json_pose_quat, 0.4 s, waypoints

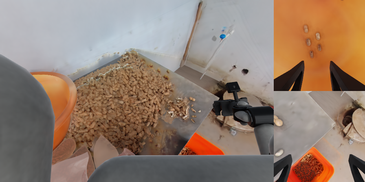R 472 -367 88, 72 -12 -69, 1 -98 18, 89. L 346 514 186, -1 -1 -100, -86 -51 1, 39. Base. Camera 64 58 616, 69 0 -72, 0 -100 -1
{"right": {"position": [0.472, -0.367, 0.088], "rotation": [0.080, 0.917, 0.039, 0.388], "gripper": 0.089}, "left": {"position": [0.346, 0.514, 0.186], "rotation": [0.005, 0.870, -0.493, 0.000], "gripper": 0.039}, "base": [0.000, 0.000, 0.000]}

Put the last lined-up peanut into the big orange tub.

{"right": {"rotation": [0.081, 0.917, 0.039, 0.388]}, "left": {"position": [0.344, 0.514, 0.267], "rotation": [0.003, 0.843, -0.538, 0.003], "gripper": 0.040}}
